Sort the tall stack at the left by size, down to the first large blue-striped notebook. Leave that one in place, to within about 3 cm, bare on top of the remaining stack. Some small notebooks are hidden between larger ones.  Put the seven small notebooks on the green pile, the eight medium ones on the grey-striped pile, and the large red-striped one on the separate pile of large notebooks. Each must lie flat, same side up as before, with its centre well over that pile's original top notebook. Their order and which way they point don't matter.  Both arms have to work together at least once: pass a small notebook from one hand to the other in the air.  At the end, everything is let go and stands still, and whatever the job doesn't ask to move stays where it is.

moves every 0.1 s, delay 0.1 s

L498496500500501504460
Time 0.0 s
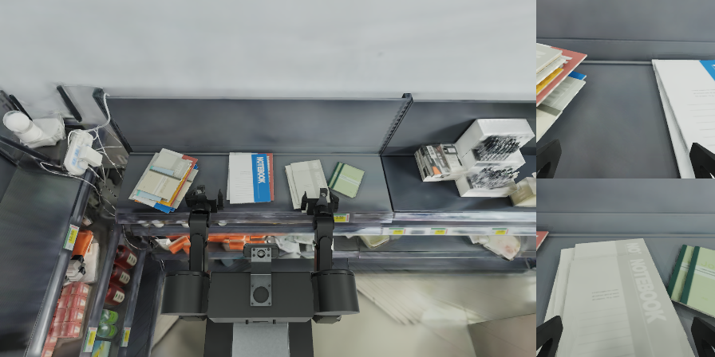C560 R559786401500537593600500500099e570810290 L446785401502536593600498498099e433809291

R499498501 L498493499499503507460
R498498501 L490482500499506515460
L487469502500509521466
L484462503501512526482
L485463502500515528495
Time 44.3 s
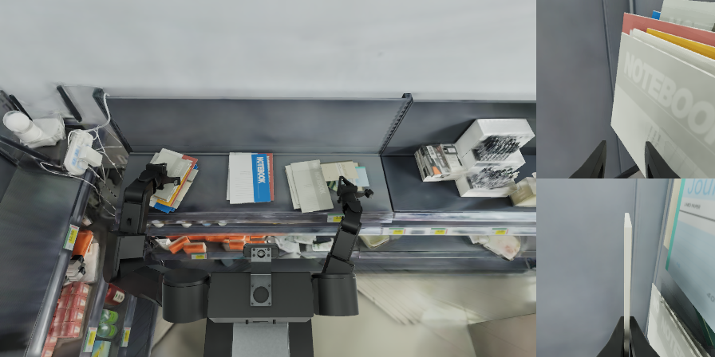C560 R588785420489516598501599484003e575807305 L401777422515555582491583445029e378768313

R542518507493508500498 L492511498497499502500
R523522504494504501498 L493508497498499502500
R513521502495503500498 L493507498
R506511501497502500498 L493507498
R503505500 L493507497
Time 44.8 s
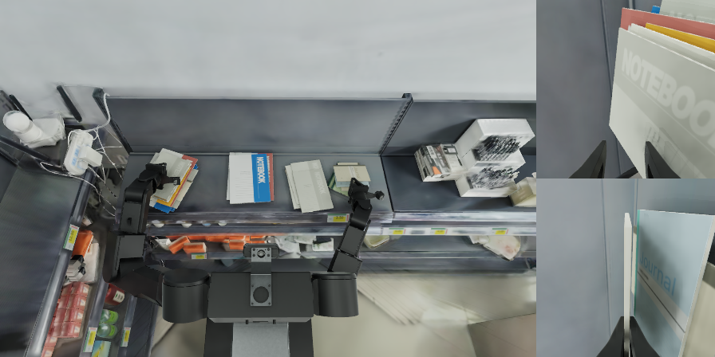C560 R601794422497526597501597474003e581805307 L400778423514555582491583445029e378767313

R503501500 L495506498
R503501500 L497505498
R503501500e495501502 L499505498
R503501500e495501502 L499504498
L499503499
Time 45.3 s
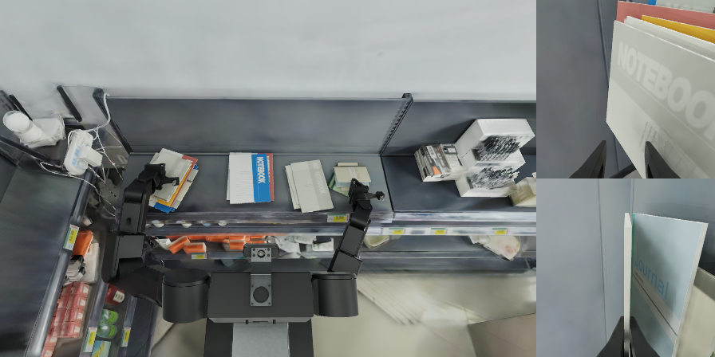C560 R602794422498527596502596473003e581805307 L399779423513556582491583445029e378767313

R498500501
R498501501
R498501501
R498501501
hold
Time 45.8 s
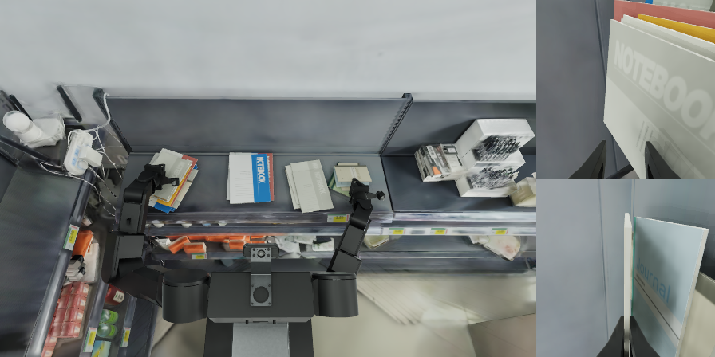C560 R602794422498526596501596474003e580805308 L399779423513557581491583444029e378767313

hold
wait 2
R500500500500500500524 L500506500
R500500499500500500524 L500513500
R500500500500500500518 L501513499
L501507499
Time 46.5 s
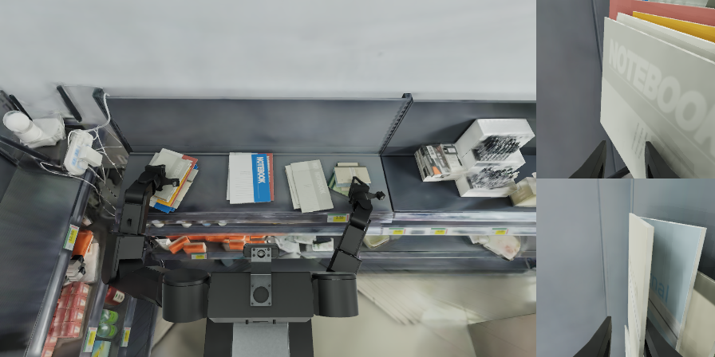C560 R602794422498526596500596474024e580805308 L398781423513556582490583445029e378767312

L500504493
L497504487
L494504476
L491504469
L491504467
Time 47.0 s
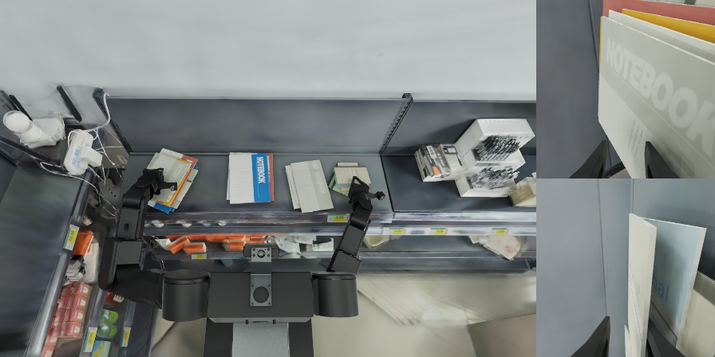C560 R602794422498526596500596474026e580805308 L396782417513555582490583446029e376767307

L492503468
L495503474
L498503481
L501504489
L503503494
